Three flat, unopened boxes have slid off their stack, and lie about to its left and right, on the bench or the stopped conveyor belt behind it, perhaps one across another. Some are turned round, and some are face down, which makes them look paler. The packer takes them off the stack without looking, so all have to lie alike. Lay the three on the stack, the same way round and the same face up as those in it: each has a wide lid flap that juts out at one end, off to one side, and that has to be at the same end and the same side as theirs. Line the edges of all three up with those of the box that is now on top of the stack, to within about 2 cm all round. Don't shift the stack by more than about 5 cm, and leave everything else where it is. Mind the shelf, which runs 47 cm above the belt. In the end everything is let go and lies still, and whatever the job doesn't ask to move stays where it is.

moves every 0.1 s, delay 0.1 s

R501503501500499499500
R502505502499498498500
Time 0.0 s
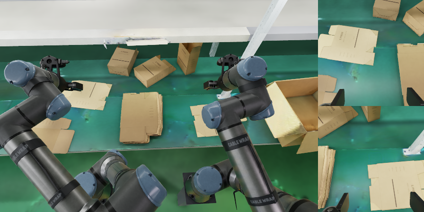C557 R570664383498588547600501503088 L400662378499587549600499503088

R508521508497492494500
R514537514494487489500
R522558523490478484500
R529575530486472480500
R534586535481465479500
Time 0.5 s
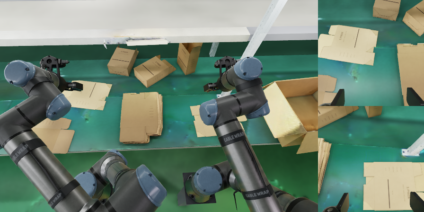C557 R573672386500590543599493514088 L400662378499587549600499503088

R537593538477461479500
R538596539475457483500
R539597540473455486500
R539598540473453491500
R539596540474452494500
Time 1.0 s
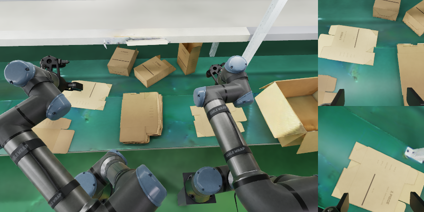C557 R583699398507597523582481554088 L400662378499587549600499503088

R539597540476450498500
R539597539478449501500
R539598539481447503500
R538599539483446505500
R536597537486447506500
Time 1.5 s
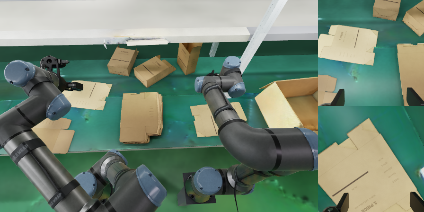C557 R594727410505600501542497591088 L400662378499587549600499503088

R533595535488450506500
R526587527491460505500
R519579520494470504500
R512566512496481503500
R507555507498489502500
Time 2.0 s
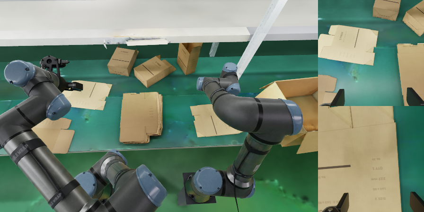C557 R603754420502600490496510599088 L400662378499587549600499503088

R504539504499494501500
R502527501
R501516500
R501509499
R501505499
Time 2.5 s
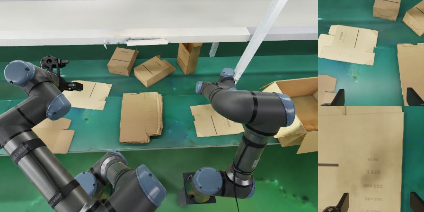C557 R604766421501599489489511599088 L400662378499587549600499503088

R501503499
hold
hold
hold
hold
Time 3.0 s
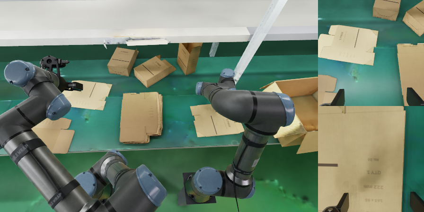C557 R604767421501599489489511599088 L400662378499587549600499503088

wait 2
R500504501
R500508501
R500509501
R500509500
R500506500
R500504500
hold
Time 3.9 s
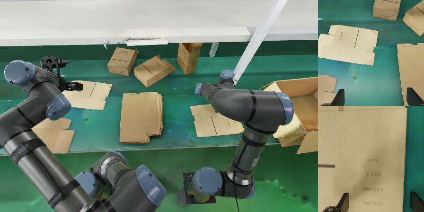C557 R604769421501599489489511599088 L400662378499587549600499503088

hold
hold
hold
R500501500
hold
hold
hold
hold
hold
R500502499
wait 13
R500500499
R500498499
R500498498
R500498497
R500499494
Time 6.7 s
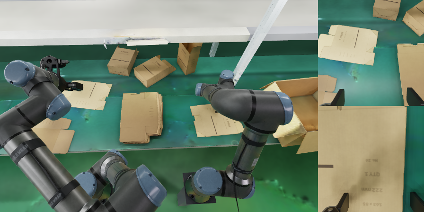C557 R604770421501599489489511599088 L400662378499587549600499503088

R500499492
R501499488
R501499486
R501499482
R502499480
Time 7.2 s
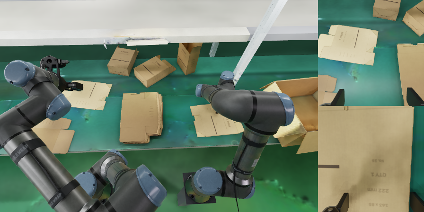C557 R604770419501599489489511599088 L400662378499587549600499503088

R502499479
R502499478
R502499477
R502499477
R502499477
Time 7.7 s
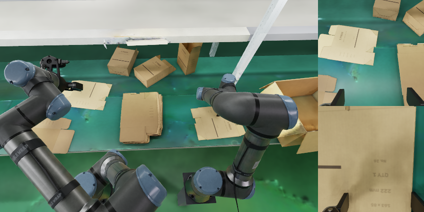C557 R605770413501599489489511599088 L400662378499587549600499503088

R502499477
R502498477
R502498477
R502498477
R502498477
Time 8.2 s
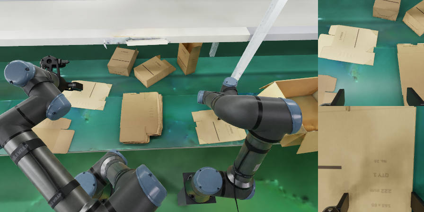C557 R606769405501599489489511599088 L400662378499587549600499503088

R502499477
R502499477
R502499477
R502498477
R502498477
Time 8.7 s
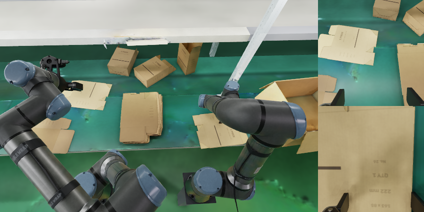C557 R607770399501599489489511599088 L400662378499587549600499503088

R502498477
R501498479
R501498480
R501499483
R501499485
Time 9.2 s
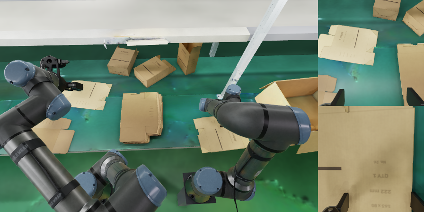C557 R607769392501599489489511599088 L400662378499587549600499503088

R501499489
R501499492
R501498497
R500496501
R500490505
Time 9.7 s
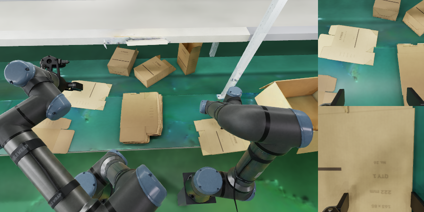C557 R608769389501599489489511599088 L400662378499587549600499503088

R500485507
R500475508
R499468507
R499467506
R499468504
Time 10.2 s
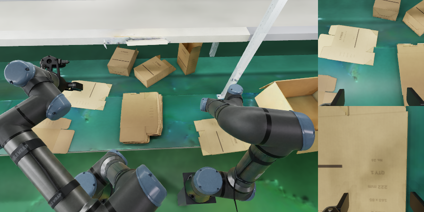C557 R608765390501599489489511599088 L400662378499587549600499503088

R499476503
R500484502
R500490502
R500494502
R500496502
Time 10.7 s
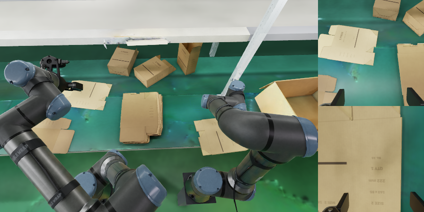C557 R607759391501599489489511599088 L400662378499587549600499503088

R500497501
R500498501
hold
hold
hold
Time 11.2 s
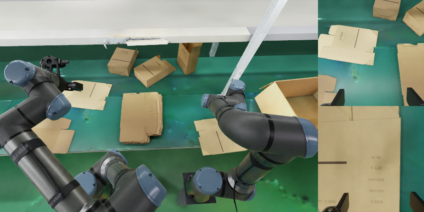C557 R608758391501599489489511599088 L400662378499587549600499503088

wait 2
R499500498500499501500
R499500496501498503500
R499499483503492510494
R498499470505486517494
R497497454511478525487
R496495441516472531487
R496493433522469534484
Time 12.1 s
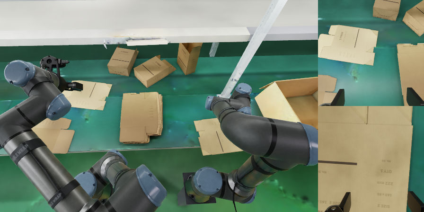C557 R607757385490599492478505597082 L400662378499587549600499503088

R496493428526468536485
R498493426530470535483
R499494426532473534484
R503495428535479533483
R506496431537485532485
